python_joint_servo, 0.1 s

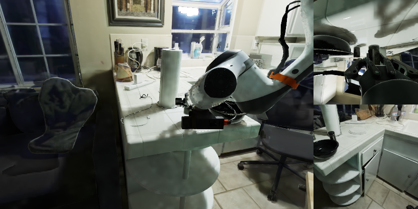R joints -15 4 28 -134 -86 127 128, 593 -20 74, 55 -67 -51, 78 63 1, 43. Camera 295 575 341, 58 -72 -38, -78 -63 1
arm.servo_j([-0.258, 0.073, 0.489, -2.336, -1.506, 2.220, 2.242])
arm.gripper.move(0.043)

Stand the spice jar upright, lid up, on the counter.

arm.servo_j([-0.241, 0.138, 0.494, -2.318, -1.573, 2.171, 2.286])
arm.gripper.move(0.003)
